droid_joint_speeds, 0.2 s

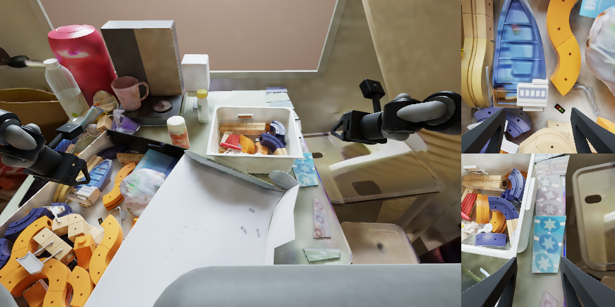R joints -86 60 -102 -96 114 6 6, 522 -237 219, 65 24 -72, 9 -97 -24, 40. L joints -80 62 -106 -67 84 26 -23, 437 458 137, 29 -8 -95, -24 -97 1, 59. Torso joints 709. Base. Camera 63 62 608, 70 -1 -71, -1 -100 1

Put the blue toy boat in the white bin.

[-0.10, -0.03, -0.14, 0.03, 0.04, -0.01, -0.06, 0.54, 0.05, 0.02, -0.01, 0.04, -0.03, -0.07, -0.03, 0.33, 0.000, 0.000, 0.000, 0.00]
